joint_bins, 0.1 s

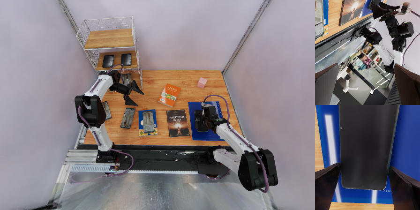R joints 11 61 26 -28 7 9, 215 -290 38, 49 -4 -87, -1 -100 4, 76. L joints -2 111 94 -77 57 -23, 318 143 209, -7 -84 -54, 42 -52 74, 83. Camera -114 11 864, 51 2 -86, 2 -100 -1

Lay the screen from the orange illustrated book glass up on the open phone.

128 129 129 127 127 128 185 128 128 128 128 128 128 255
